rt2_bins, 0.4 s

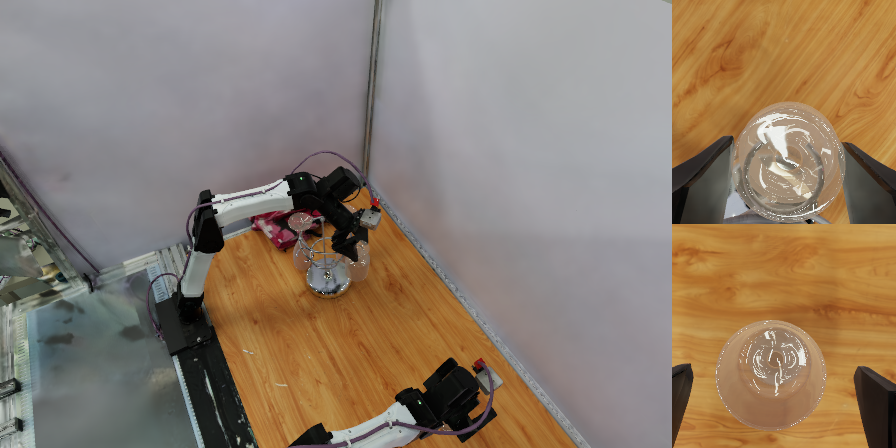R 500 -287 140, 76 3 -65, 4 -100 0, 92. L 475 140 254, 46 -60 -65, -79 -61 0, 56. Camera 88 -442 1174, 31 57 -76, 88 -47 0

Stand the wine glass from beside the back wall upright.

0 128 128 128 128 128 128 1 138 112 129 128 128 128 212
